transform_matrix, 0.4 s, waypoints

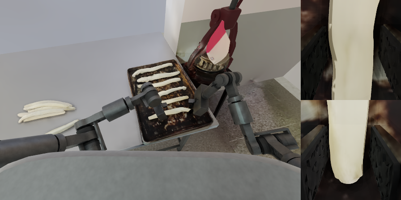R 522 -250 75, 10 20 -97, 98 -21 6, 28. L 496 -60 68, 14 -27 -95, -94 -35 -3, 34. Base. Camera 63 -2 808, 59 2 -81, 1 -100 -1
right matrix: 0.193 0.976 0.104 0.522 0.957 -0.211 0.200 -0.250 0.217 0.060 -0.974 0.075; gripper: 0.028
left matrix: 0.326 -0.936 0.137 0.496 -0.897 -0.352 -0.270 -0.060 0.300 -0.035 -0.953 0.068; gripper: 0.034
base: 0.000 0.000 0.000

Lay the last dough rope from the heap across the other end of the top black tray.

right matrix: 0.189 0.977 0.100 0.518 0.957 -0.206 0.204 -0.251 0.220 0.057 -0.974 0.107; gripper: 0.047
left matrix: 0.274 -0.955 0.115 0.496 -0.915 -0.295 -0.275 -0.039 0.297 -0.030 -0.955 0.112; gripper: 0.051
